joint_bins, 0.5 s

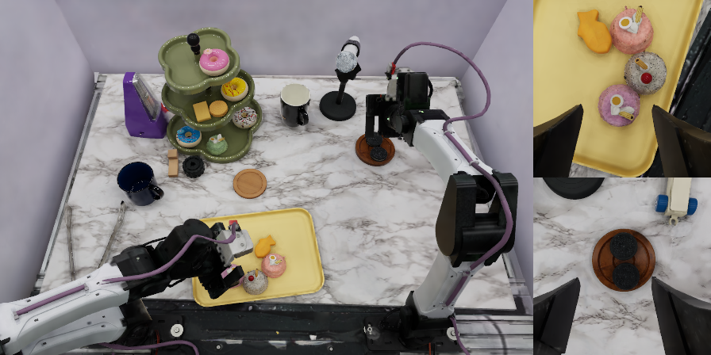R joints 3 103 80 -21 1 0, 477 -276 131, 71 4 -71, 5 -100 0, 74. L joints -55 46 23 -18 7 7, 128 98 76, 32 -67 -67, -91 -43 -1, 72. Camera -165 16 955, 51 0 -86, 1 -100 0

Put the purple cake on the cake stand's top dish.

128 128 128 128 128 128 222 127 138 110 156 127 128 217
